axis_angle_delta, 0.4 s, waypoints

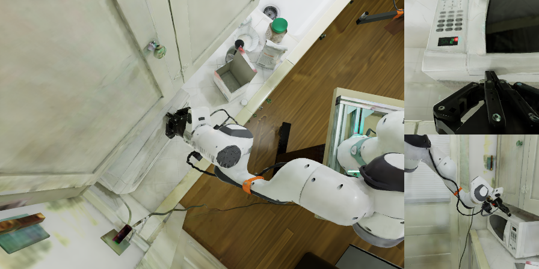R 763 34 277, 63 -35 -69, 46 89 -2, 0. Camera 612 209 1201, 3 -14 -99, -98 -21 1

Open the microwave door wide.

position: 0.6 -0.1 -1.4; rotation: 0.18 -0.98 0.02 1.1; gripper: 0.0
